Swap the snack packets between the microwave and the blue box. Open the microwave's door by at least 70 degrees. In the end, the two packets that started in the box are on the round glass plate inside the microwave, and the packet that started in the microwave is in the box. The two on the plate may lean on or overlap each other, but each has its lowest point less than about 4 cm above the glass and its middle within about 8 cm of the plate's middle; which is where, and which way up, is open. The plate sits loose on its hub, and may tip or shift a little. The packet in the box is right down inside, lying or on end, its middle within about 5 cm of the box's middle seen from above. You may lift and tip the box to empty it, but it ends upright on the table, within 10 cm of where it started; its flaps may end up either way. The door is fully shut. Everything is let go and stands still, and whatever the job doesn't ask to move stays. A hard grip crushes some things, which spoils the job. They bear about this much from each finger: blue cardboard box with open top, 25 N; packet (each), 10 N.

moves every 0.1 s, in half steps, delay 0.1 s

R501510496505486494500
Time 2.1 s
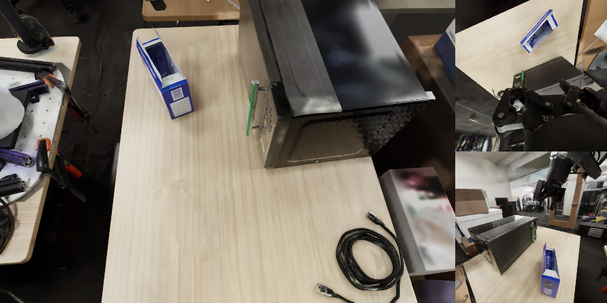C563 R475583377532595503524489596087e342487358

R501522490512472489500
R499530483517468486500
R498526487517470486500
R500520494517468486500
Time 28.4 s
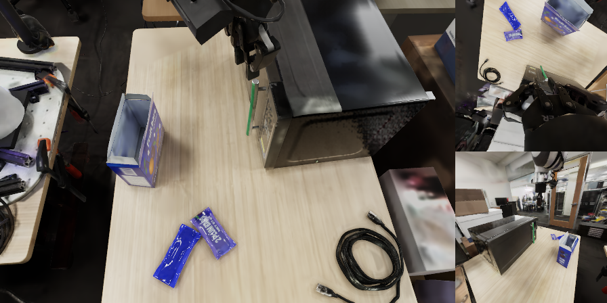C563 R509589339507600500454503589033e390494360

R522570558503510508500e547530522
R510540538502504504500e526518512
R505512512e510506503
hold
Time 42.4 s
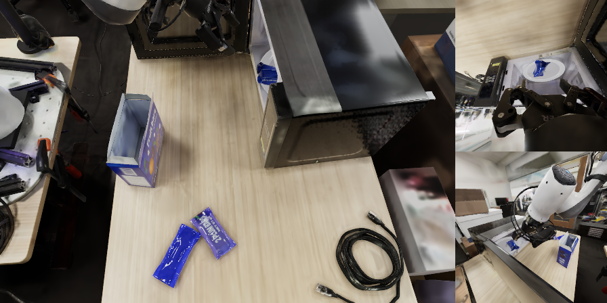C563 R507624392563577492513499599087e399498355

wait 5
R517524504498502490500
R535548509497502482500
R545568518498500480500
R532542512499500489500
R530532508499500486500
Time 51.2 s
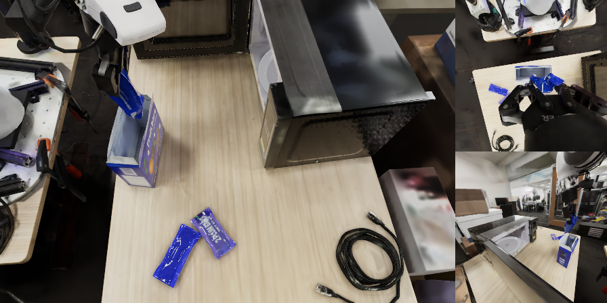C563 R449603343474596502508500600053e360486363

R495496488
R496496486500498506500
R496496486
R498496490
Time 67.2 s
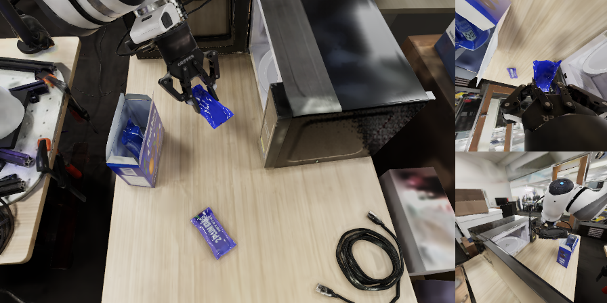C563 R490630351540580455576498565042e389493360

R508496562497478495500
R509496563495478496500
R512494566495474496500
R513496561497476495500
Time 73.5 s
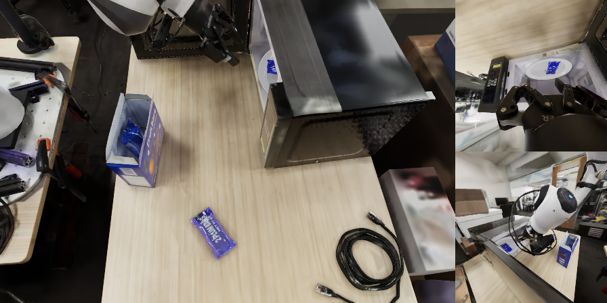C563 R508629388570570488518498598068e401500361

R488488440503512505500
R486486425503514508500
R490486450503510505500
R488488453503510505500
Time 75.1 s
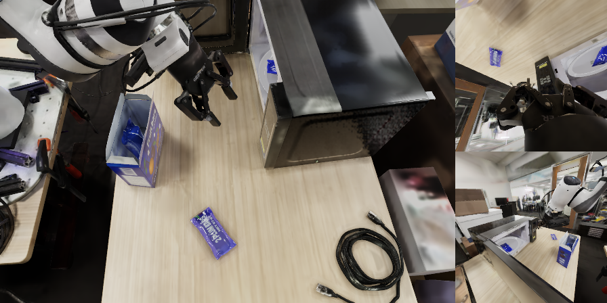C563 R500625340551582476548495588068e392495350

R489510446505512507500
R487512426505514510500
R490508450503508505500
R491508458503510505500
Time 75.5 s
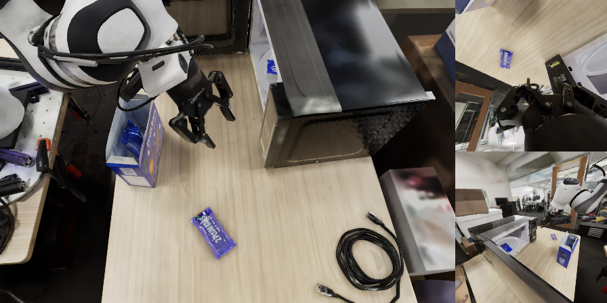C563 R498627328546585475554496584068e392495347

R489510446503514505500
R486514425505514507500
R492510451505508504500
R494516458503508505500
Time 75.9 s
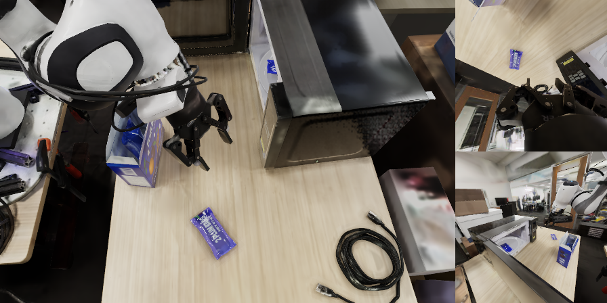C563 R496629316540587473561496579068e393496343

R492526451505512507500
R489532433505514510500
R495520454503510505500
R496526468503510505500
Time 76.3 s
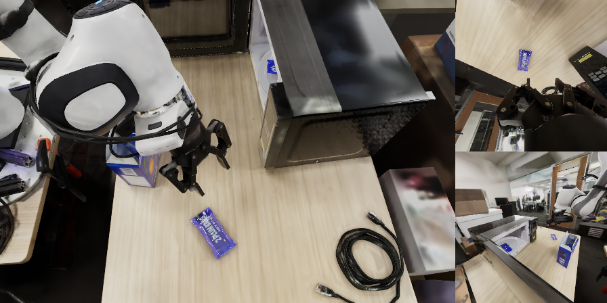C563 R494633306534590473567497574068e395498339

R493540465505514507500
R492552448505514507500
R497536461503508505500
R497526476502508504500
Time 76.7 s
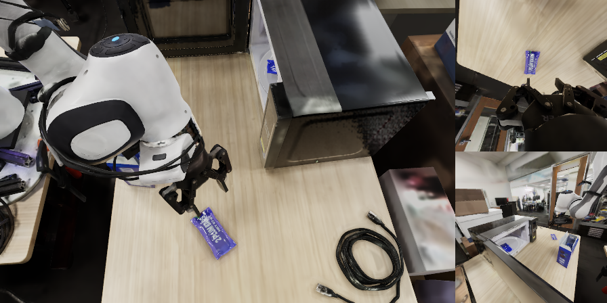C563 R493641297528592473573498568068e400502334

R496524480502508504500
R497530479503508503500
R497526479503506503500e520516496
R497516485502504501500e514510502
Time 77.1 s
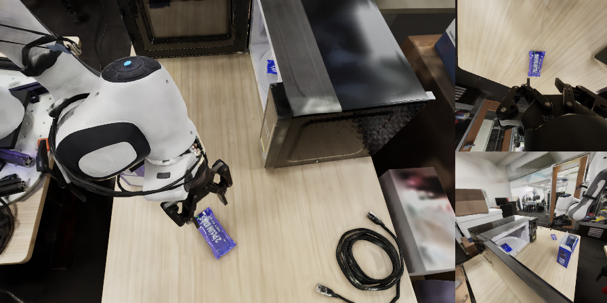C563 R492648292524593473576499565068e403506331

R499510492500504503500
R499510492
R498512487502506501500
R498512490
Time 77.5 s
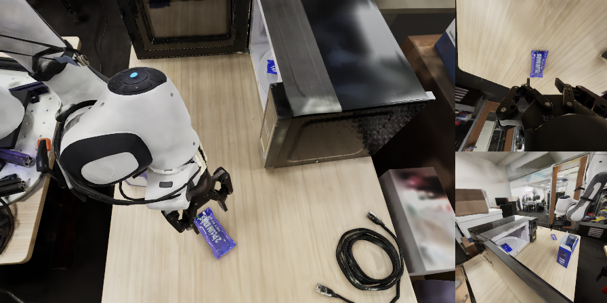C563 R492650290522594473578500563068e405508330

R498512490
R498508493
R498504496
hold
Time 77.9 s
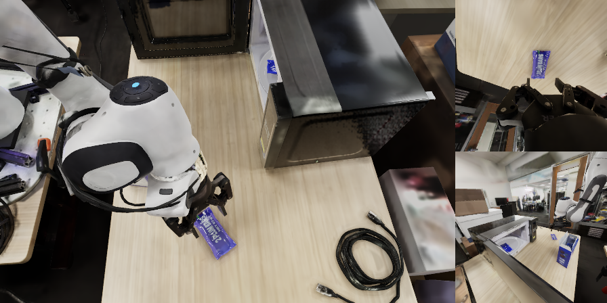C563 R492652288522594474578499562068e407510329

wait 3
R501528498499506502500
R505558497497508500500
R511574499496508499500
R512568495
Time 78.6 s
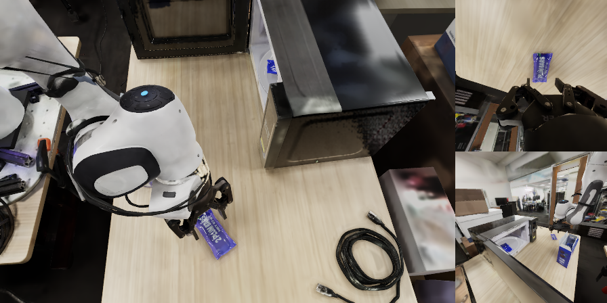C563 R492660288520594472581500559068e411514330

R506558490
R502542491
R503528497
R503506500
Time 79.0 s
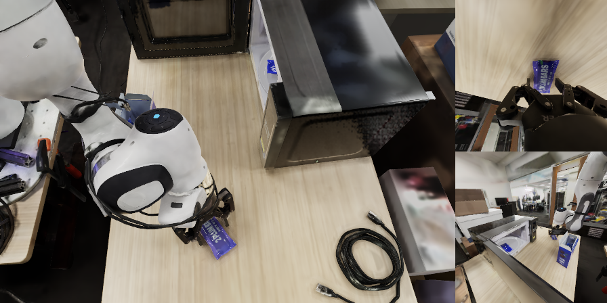C563 R493672287520594471581500558068e420523331

hold
R498500499499500502474
R498500499500500500474
R500500500500500500478
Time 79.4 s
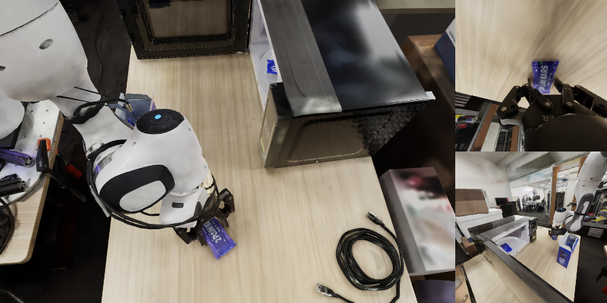C563 R493672287520593471581501558059e420524331

R501498498500500500488
hold
hold
hold
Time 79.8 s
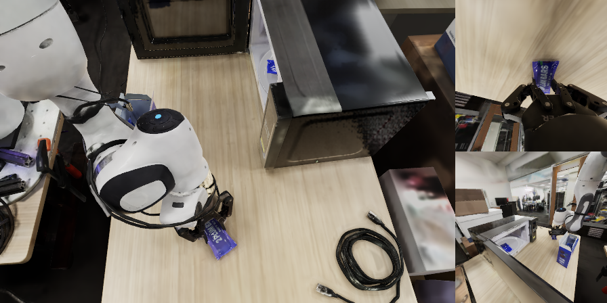C563 R493672287520593470581501558042e420524331

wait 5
R500488500
R499476502
R499448502
R499432502
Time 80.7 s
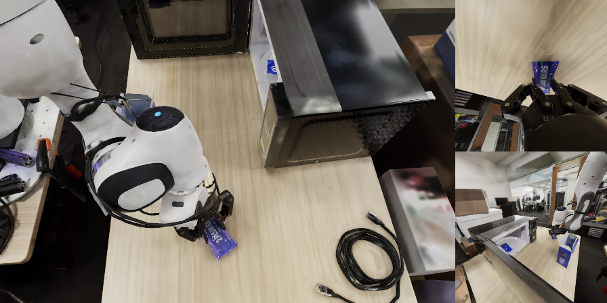C563 R493668287520593470581501558042e418521331

R499422502
R497422503
R496456505
R497488503e494490510
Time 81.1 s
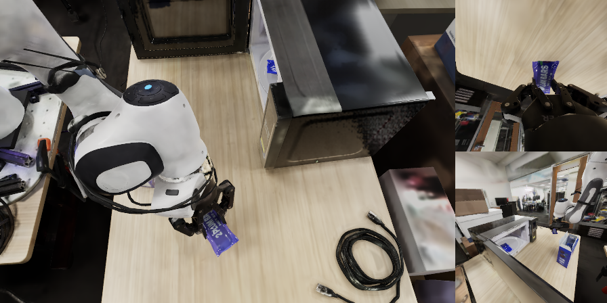C563 R493653287520593470581501558042e410512331

R499510504e509506508
R503504503
R503496500
hold
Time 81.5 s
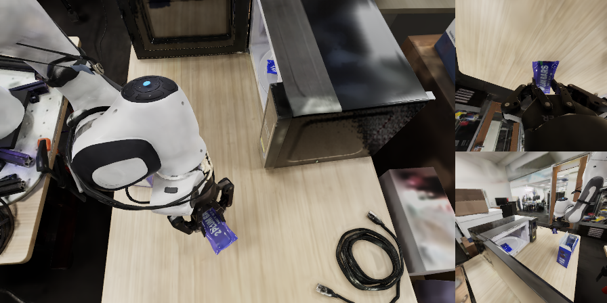C563 R493653287520593471581501558042e409511332

hold
hold
R507472538495494496500
R513444574491486492500
R512424600489484491500
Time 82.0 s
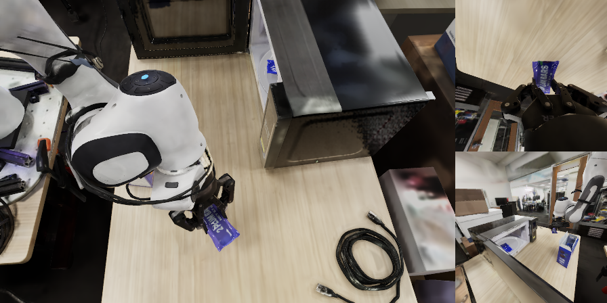C563 R495650292523592470579500562042e408509334

R509428592489486491500
R508440583489486491500
R508444589488484490500
R506458582491486492500
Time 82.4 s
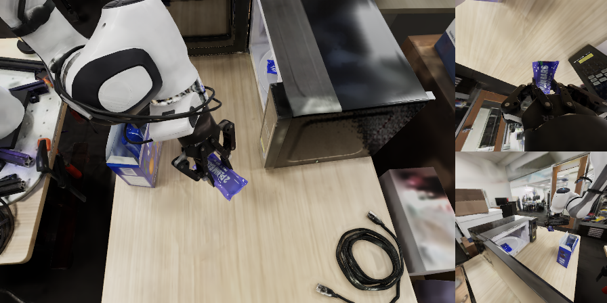C563 R498635312534588466571500571042e400500347

R503472568494488492500
R502482559495488493500
R500486540497492495500
R501488543495492496500
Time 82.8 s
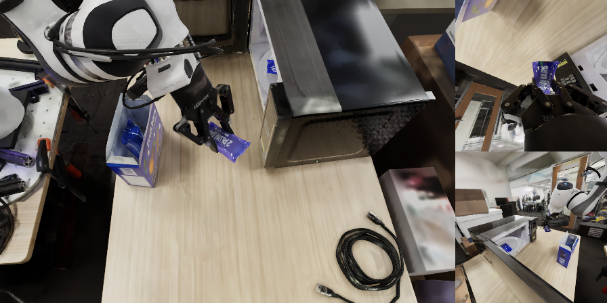C563 R498630326541585466564500577042e396496352

R500494555494488495500
R502494575495488493500
R499492547497494495500
R497498540497492495500
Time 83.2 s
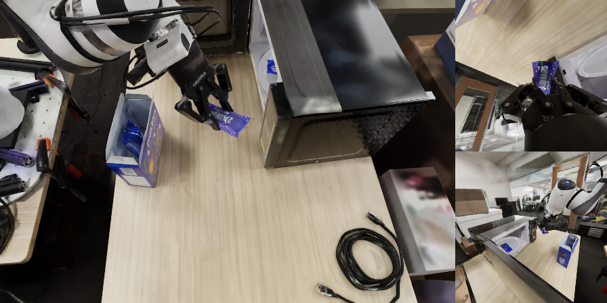C563 R499628338547582467557500582042e393495355

R497502553495488493500
R500502577497486492500
R501498551497492495500
R499500541497492495500
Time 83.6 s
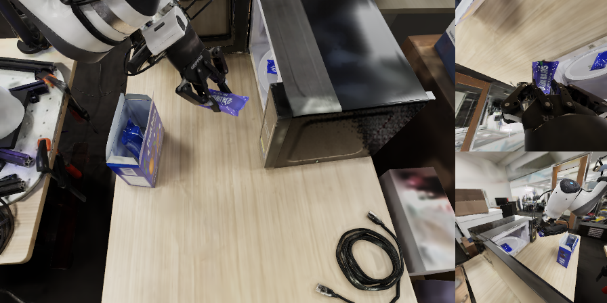C563 R499628350553579469551500586042e393495358

R500502552497488495500
R502502575497486492500
R504502548497492495500
R514508539498490493500e515510523
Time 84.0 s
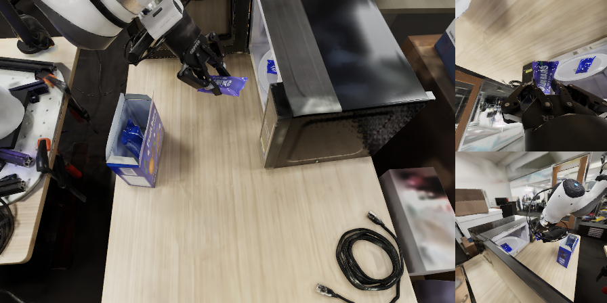C563 R499629362558576472543500590042e392495361

R526516546497484492500e526516528
R535520570495480488500
R525516542497488492500
R533514526499488492500
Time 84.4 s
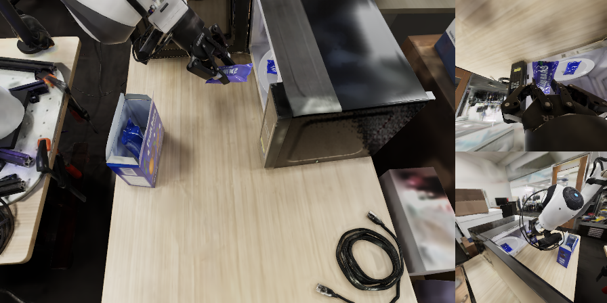C563 R503632374566571477532500595042e397498366

R549516526498482490500
R561530542499480489500
R541526529499488492500
R540518521499488492500
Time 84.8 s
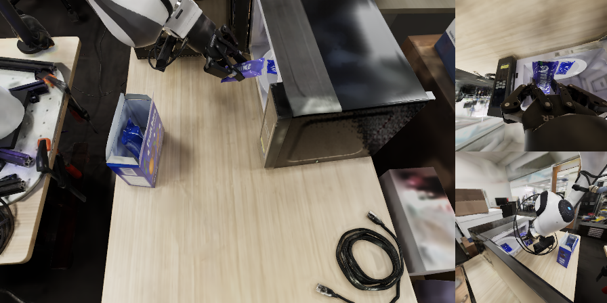C563 R512636380573566484521500598042e404503368

R548516520499484489500e538528480
R566530530500480487500e555544473
R544528519501488493500
R544518514500492494500
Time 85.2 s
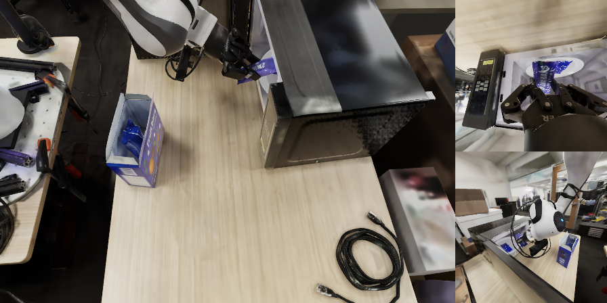C563 R521639384579561491511500599042e411509367

R554512517498492493500
R566526515499492492500e550550463
R569534506501496496500e553558450
R569522496
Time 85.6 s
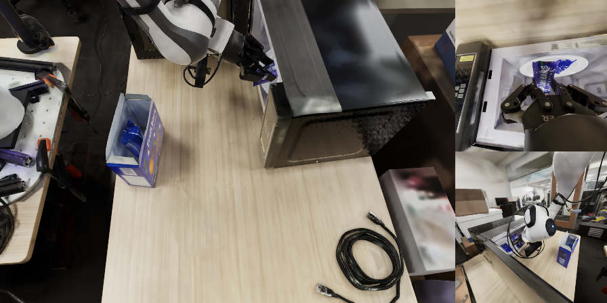C563 R533645387582557496505501600042e420517364

R561516499500498497500
R548522512
R534530503e526544475
R531526495e523540470
